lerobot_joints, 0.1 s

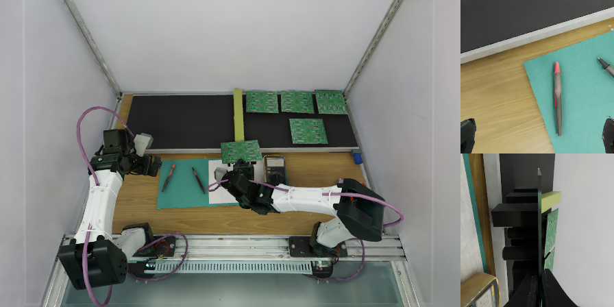R joints 68 85 45 -1 55 -55, 261 -31 166, 92 9 -38, 38 5 92, 2. L joints 9 60 51 -51 13 21, 265 305 171, 53 -15 -83, -27 -96 0, 88. Camera -164 7 950, 51 0 -86, 0 -100 0
{"right_j1.pos": 67.5, "right_j2.pos": 85.2, "right_j3.pos": 45.5, "right_j4.pos": -1.2, "right_j5.pos": 55.0, "right_j6.pos": -55.5, "right_grip.pos": 3, "left_j1.pos": 8.7, "left_j2.pos": 59.8, "left_j3.pos": 51.4, "left_j4.pos": -50.6, "left_j5.pos": 13.1, "left_j6.pos": 20.6, "left_grip.pos": 99}

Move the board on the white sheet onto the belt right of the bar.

{"right_j1.pos": 61.5, "right_j2.pos": 81.6, "right_j3.pos": 43.4, "right_j4.pos": 10.9, "right_j5.pos": 49.7, "right_j6.pos": -64.2, "right_grip.pos": 0, "left_j1.pos": 8.7, "left_j2.pos": 59.8, "left_j3.pos": 51.4, "left_j4.pos": -50.6, "left_j5.pos": 13.1, "left_j6.pos": 20.6, "left_grip.pos": 100}
